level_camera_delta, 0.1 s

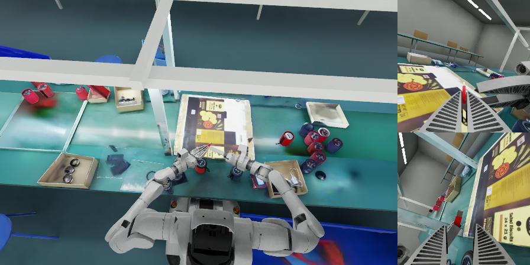R 111 1180 612, -79 28 55, 46 86 21, 52. L 68 1182 623, 75 14 65, 65 -32 -69, 6. Camera 1336, 2 85 53, 100 -2 0

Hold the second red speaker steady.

R497506494521471487514 L470499465500501503494
